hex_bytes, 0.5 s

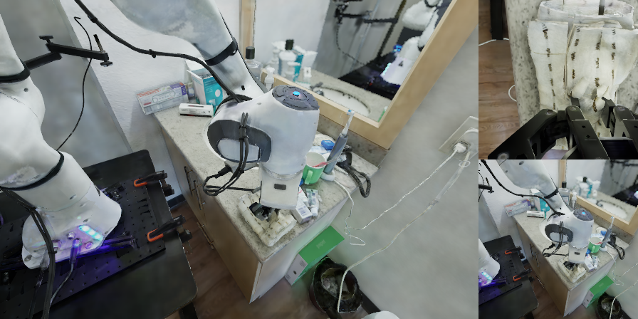R 92 478 278, 3 100 2, 83 -3 56, 26. Camera 518, 1 70 72, 100 -1 0

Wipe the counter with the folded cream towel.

B957A880B80F7EE7FEB43
